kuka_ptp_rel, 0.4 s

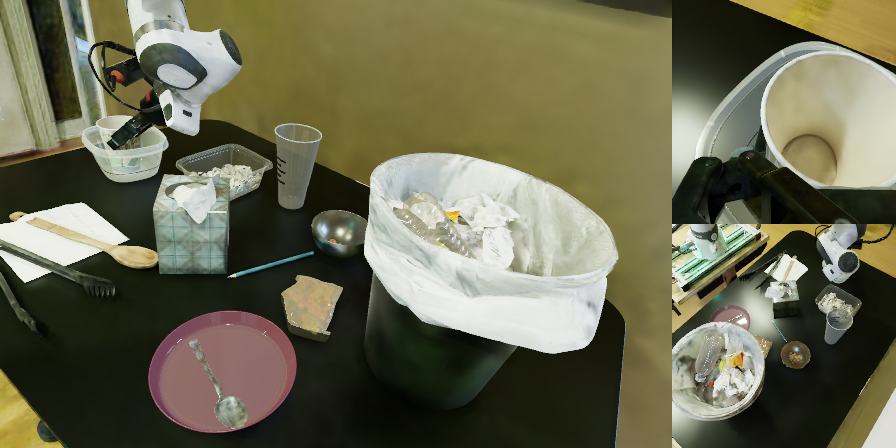R joints 7 50 17 -96 42 127 46, 528 377 80, -35 64 -69, 86 50 3, 82. Camera 125 -480 493, 70 46 -55, 62 -77 15

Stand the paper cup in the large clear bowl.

PTP_REL {A1 0.45, A2 -0.11, A3 -0.53, A4 0.10, A5 0.42, A6 -0.25, A7 -0.16}
GRIP(82.4)
